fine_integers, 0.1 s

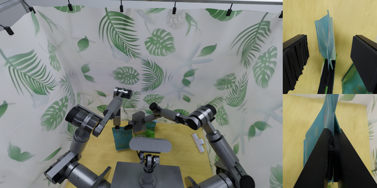R 330 158 222, -7 76 -64, 99 14 6, 1. L 327 216 281, -16 8 -98, 97 18 -15, 50. Camera -109 22 1135, 65 4 -76, 7 -100 1
33021,15808,22167,-15570,-18356,-7885,108,32700,21573,28144,-18990,-22711,620,5049

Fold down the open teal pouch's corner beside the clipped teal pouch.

35703,16472,22742,-16527,-18027,-9035,0,33674,21376,29743,-18878,-23344,845,4947
